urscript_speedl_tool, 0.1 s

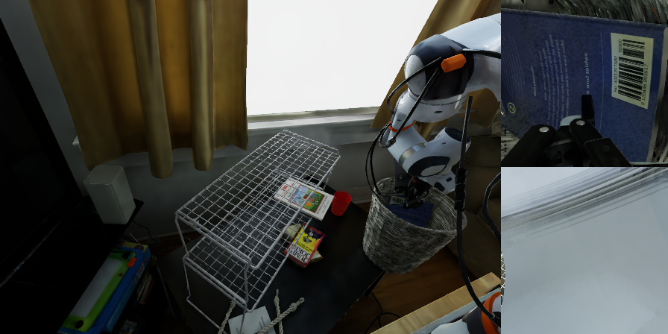R 636 659 674, 10 98 20, 30 -22 93, 51. Camera 868, 3 61 79, 100 -5 0

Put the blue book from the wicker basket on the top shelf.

speedl(in_tool([-0.001, -0.050, -0.029, 0.49, 0.01, 0.03]), a=5)
rq_move(112)
